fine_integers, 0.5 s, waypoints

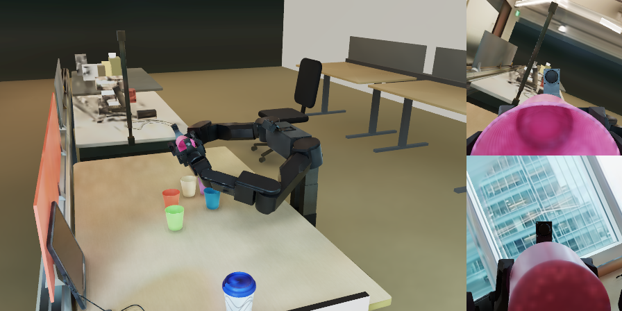R 615 -36 285, 20 88 44, 93 -3 -37, 91. L 624 26 290, 14 -94 31, -92 -1 38, 76. Base. Camera 1055 1736 878, -34 -88 -34, -93 36 0
61531,-3581,28457,-10784,-5315,-12128,9073,62375,2599,28956,11698,-6513,11178,7578,0,0,0

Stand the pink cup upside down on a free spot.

61679,-2783,29065,-10491,-5291,-12088,9034,62065,2540,29363,11689,-6524,11177,7035,0,0,1
